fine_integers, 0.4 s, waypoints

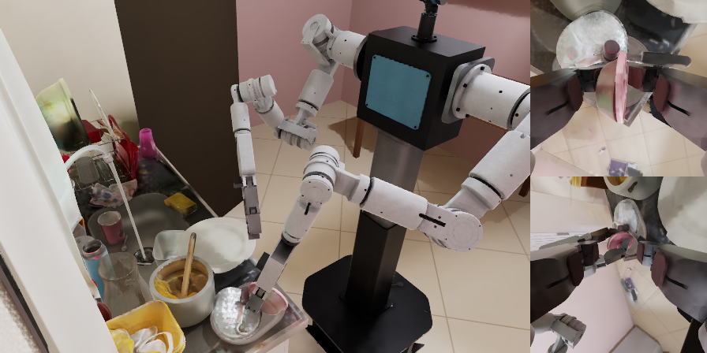R 595 4 181, 33 72 -62, -32 -53 -79, 86. L 655 114 50, 15 -27 -95, -87 -49 0, 23. Base. Camera 1034 712 945, -46 -68 -56, -83 56 0
59487,415,18085,-21736,5525,-1938,8582,65533,11399,5023,25517,-14874,4097,2288,0,0,0

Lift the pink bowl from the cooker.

59489,410,18074,-21743,5527,-1917,8535,65533,11399,5023,25511,-14878,4103,2237,0,0,0
